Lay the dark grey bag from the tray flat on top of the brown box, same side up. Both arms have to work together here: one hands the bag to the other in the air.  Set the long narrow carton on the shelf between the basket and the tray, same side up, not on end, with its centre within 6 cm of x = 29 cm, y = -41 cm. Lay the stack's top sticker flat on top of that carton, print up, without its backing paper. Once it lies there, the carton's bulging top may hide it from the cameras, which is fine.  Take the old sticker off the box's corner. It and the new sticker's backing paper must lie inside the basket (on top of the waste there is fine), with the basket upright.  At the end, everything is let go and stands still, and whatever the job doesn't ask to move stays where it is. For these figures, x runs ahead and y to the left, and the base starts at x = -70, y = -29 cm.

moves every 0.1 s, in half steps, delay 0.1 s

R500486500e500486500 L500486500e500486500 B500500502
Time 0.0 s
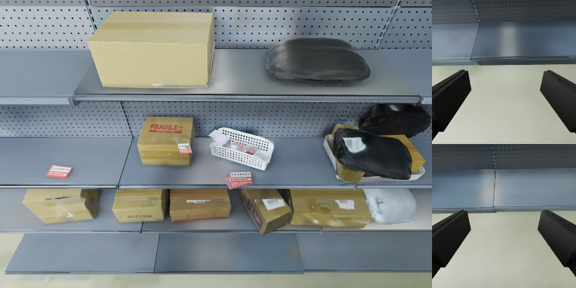C546 R663858339498567574600502500072e672818208 L458866325498565576600503500072e455821191 E500512

R498470502e500472500 L498474500e498472500
R498460502e500464500 L498466500e498464500
R498462502e500464500 L498466500e500464500
R498462502e500464500 L498466500e500464500
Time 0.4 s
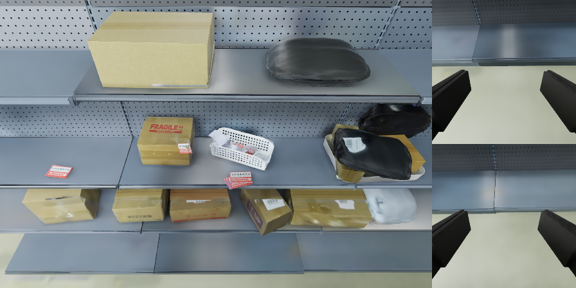C546 R663853339498567574600502500072e672813208 L457861324498565576600503500072e455816191 E500512

R498462500e502464500 L498464500e498464500
R500462500e502464500 L498464500e498464500
R500462502e500464500 L498466500e498464500
R498462502e500462500 L498466500e500462500
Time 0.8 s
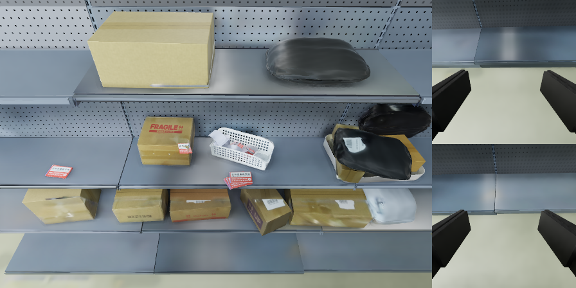C546 R663846339498567574600502500072e672807208 L457854324497565576600503500072e455809191 E500512

R498462500e500462500 L498466498e500462500
R500462500e500464500 L500464500e498464500
R498462502e500464500 L498464500e498464500
R498462502e500464500 L498466500e500464500
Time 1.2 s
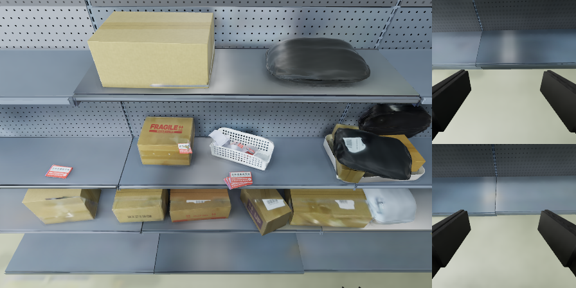C546 R663839339498567574600502500072e672799208 L457847324497565576600503501072e455802191 E500512

R500460500e502464500 L498466500e500464500
R500462500e502464500 L498466500e498464500
R498462502e500464500 L498466500e498464500
R498462502e500464500 L498464500e500464500
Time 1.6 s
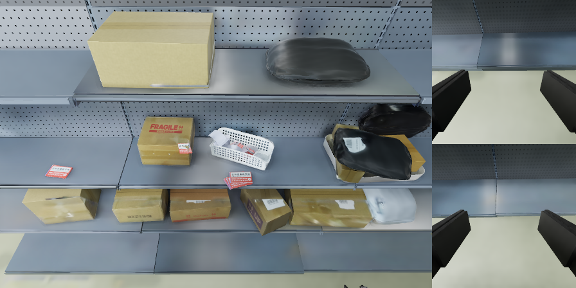C546 R663832339498567574600502500072e672793208 L457840324497565576600503501072e455795191 E500512

R498462502e500464500 L500464500e500464500
R498462500e500464500 L500466500e498464500
R500460500e500464500 L498466500e498462500
R498462502e500462500 L498464500e500462500
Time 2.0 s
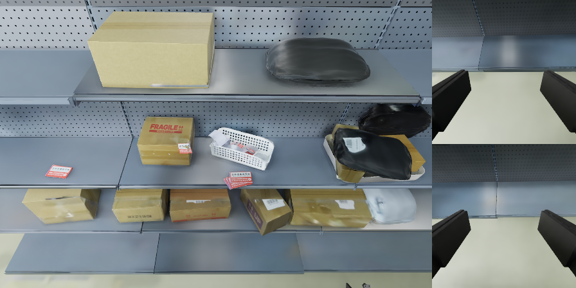C546 R663825339498567574600502500072e672786208 L457833324497565576600503501072e455788191 E500512

R498462502e500462500 L498464500e500464500
R498462502e500464500 L498466500e498464500
R498462502e502464500 L498466500e498464500
R500460500e502464500 L498466498e498464500
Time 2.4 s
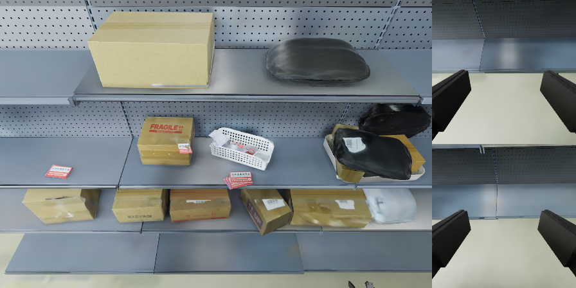C546 R663818339498567574600502500072e672778208 L457826324497565576600503501072e455781191 E500512

R500462500e500464500 L498464500e500464500
R498462502e500464500 L498464500e500464500
R498462502e500464500 L498466500e498464500
R498462502e500464500 L500466500e498464500
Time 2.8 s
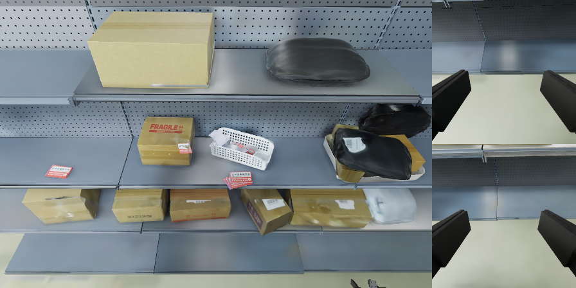C546 R663812339498567574600502500072e672772208 L457820324497565576600503501072e455775191 E500512

R498462500e500464500 L500464500e500464500
R500462500e500464500 L498464500e500462500
R500462502e502462500 L498466500e498462500
R498460502e502462500 L498466500e498464500
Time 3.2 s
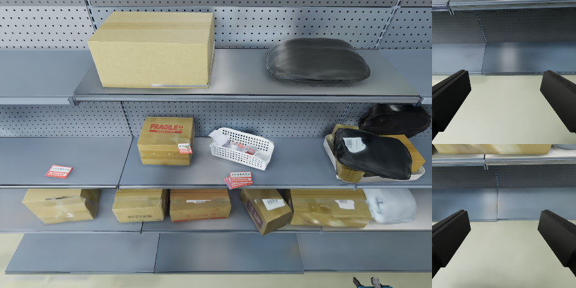C546 R663804339498567574600502500072e672765208 L457812324497565576600503501072e455767191 E500512

R498462500e500464500 L498466500e500464500
R498462500e500464500 L498466500e500464500
R498462502e500464500 L498464498e498464500
R498462502e500464502 L498464500e498464500
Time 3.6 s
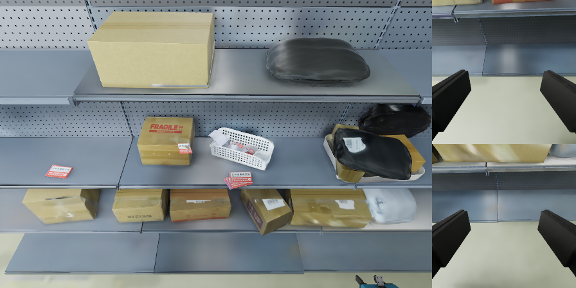C546 R663797339498567574600502500072e672757208 L457805324497565576600503501072e455760191 E500512

R500462502e500464500 L498466500e500464500
R500460502e500464500 L500466500e500464500
R498462500e500464500 L500466500e498462500
R498462500e502464500 L498464500e498464500
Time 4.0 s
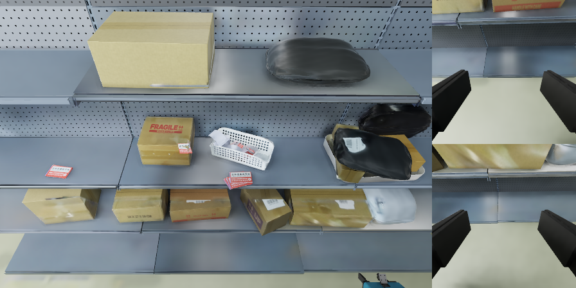C546 R663791339499567574600502500072e672751208 L457799324497565576600503501072e455754191 E500512

R498462500e502464500 L498464500e500464500
R500462502e500464500 L498466500e500464500
R500462502e500462500 L498466500e498462500
R498462502e500462500 L498466500e498462500
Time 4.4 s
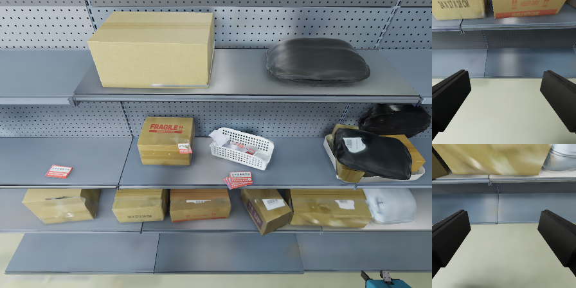C546 R663784339498567574600502500072e672744208 L457792324497565576600503501072e455747191 E500512

R498460502e500464500 L498464500e500464500
R498460502e500464500 L498464500e500464500
R498462500e500464500 L498466498e498464500
R498462500e500464500 L498466500e498464500
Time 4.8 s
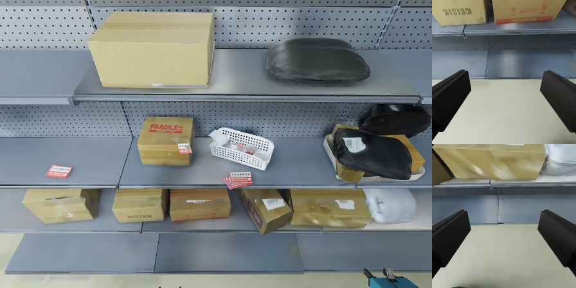C546 R663776339499567574600502500072e672736208 L457784324497565576600503501072e455739191 E500512

R500462502e502464500 L500466500e500464500
R500462502e502464500 L498466500e500464500
R498474500e500476500 L498476500e498476500
R498488500e500490500 L498490500e498490500
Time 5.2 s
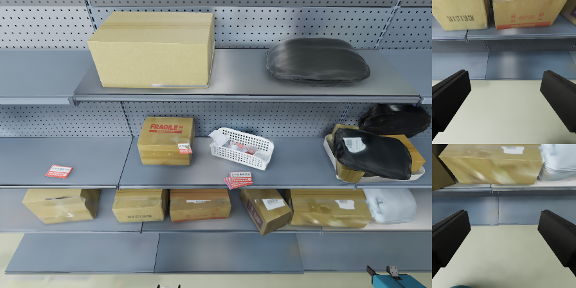C546 R663770339499567574600502500072e672730208 L457778324497565576600503501072e455733191 E500512

R498496502e500496500 Le500496500
Re500496500 Le500496500
Re500496500 Le498496500
Re500496500 Le498496500
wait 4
R494490498502502504500 L496488504
R488480498504504510500 L494474508
R474458498508508520500e520498490 L484446518498500500500
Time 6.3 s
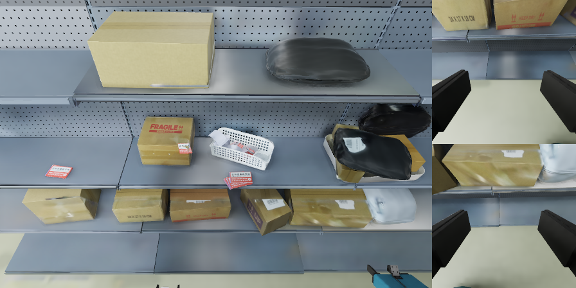C546 R663767340498566575600504499072e672730208 L456776324497566575600503501072e454732192 E500512

R460438495512512530500e518498486 L478422526
R450420493513514538500 L469394538500498498500
R438406491517516546500 L465380544498496498500
R432398491519518550500 L463370548
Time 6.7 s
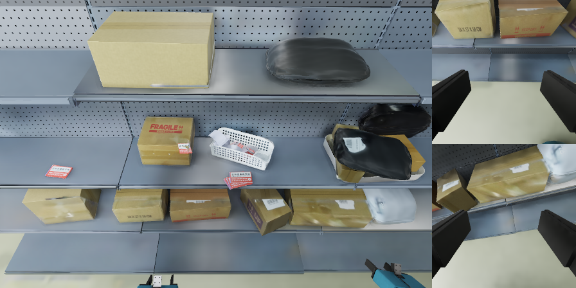C546 R653752339490557581595529491072e670730205 L451759330497568573600502502072e447730202 E500512

R430398491517520550500 L463368547498498500500
R430398491519518550500 L461370545
R428398491519518552500e418494473 L461366547500498498500
R430398489517520552500e416490475 L461368547
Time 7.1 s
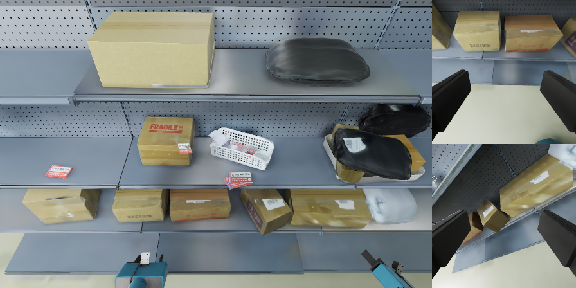C546 R639731337484539591575564485072e651731199 L444733338497570571600502503072e438722222 E500512

R430396489519518550500 L461366547498498500500
R430398489519518550500 L461368545
R432400491517518550500 L461366547500498498500
R430398491517518550500e488494494 L461370545498496498500
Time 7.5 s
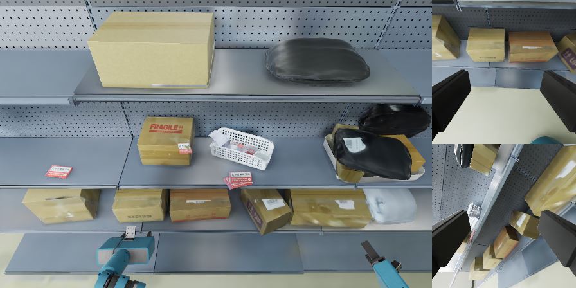C546 R625708336487520597542590488072e632727194 L436707348497571570600501504072e431707243 E500512

R432400491519518546500e508498508 L461370543e487400588
R440414491517514538500 L467384538498498500500
R448428493514512532500 L472402534
R466452496508508522500e506498526 L480432524
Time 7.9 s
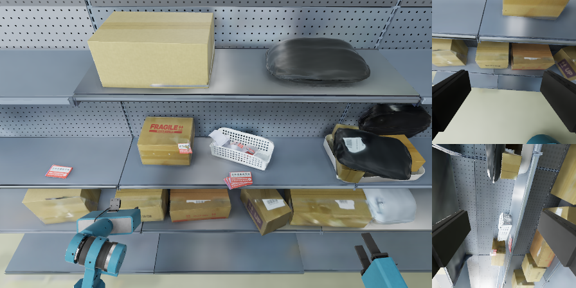C546 R613689334496504600508600496072e630726195 L429683356496573568600500506072e428689259 E500512

R478468498506504510500e512500520 L488458512
R490484500 L496480506
R498496500 L498494502
hold
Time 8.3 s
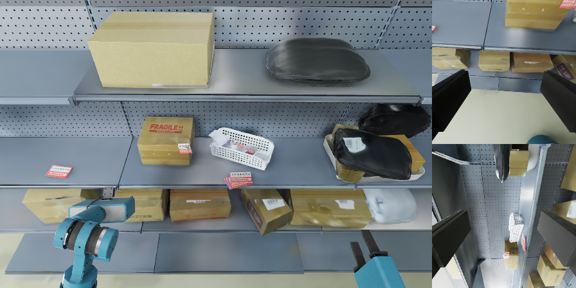C546 R609683333499500600500600500072e630726198 L427676359496573568600500506072e426681263 E500512

hold
B505498498
B509496496
B513494495
B517492495
B518491494
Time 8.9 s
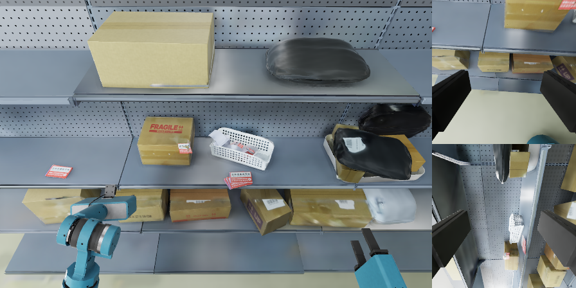C546 R610683335499500600500600500072e631726199 L428676361496573568600500506072e427681265 E500512

B518491493
B518491493
B517491493
B517491493
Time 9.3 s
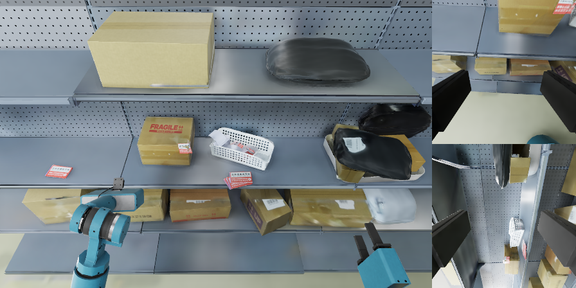C546 R614683339500500600500600500072e633726203 L432676367497573568600500505072e430681272 E500512

B517491493
B517491493
B517491494
B518491494
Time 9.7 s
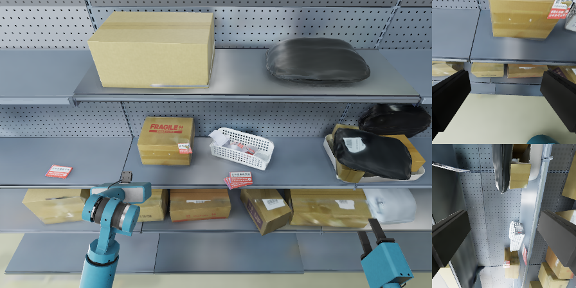C546 R618683343502500600500600500072e636726207 L437676373498573568600500503072e434681278 E500512

B518491493
B518491493
B518491493
B517492493
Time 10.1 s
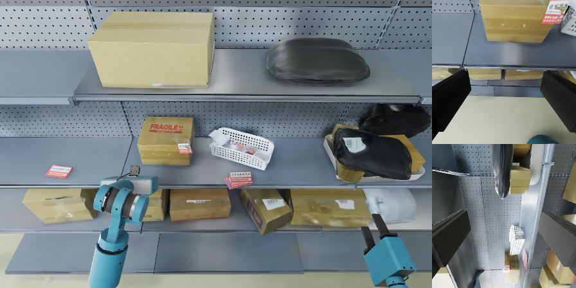C546 R622683346503500600500600500072e638726210 L442676379498573568600500502072e437681284 E500512

B517492494
B517492494
B517491494
B517491493
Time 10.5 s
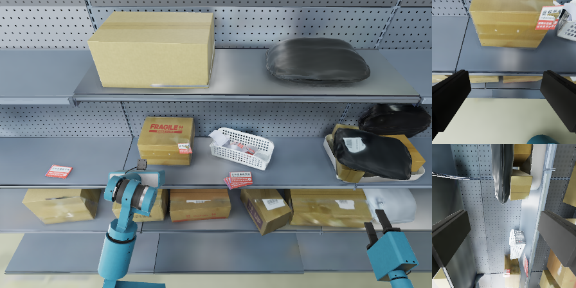C546 R626683350504500600500600500072e640726213 L445676384499573568600500501072e440681289 E500512

B518491493
B518491493
B518491493
B518491493
